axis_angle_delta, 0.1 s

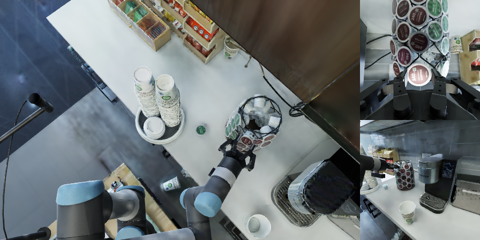R 552 -13 254, 91 22 -35, -23 97 0, 44. Camera 245 -17 1240, 18 22 -96, 75 -66 -1

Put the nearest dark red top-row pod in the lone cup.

position: -1.1 -0.1 0.4; rotation: -0.54 -0.46 0.70 0.2; gripper: 3.0
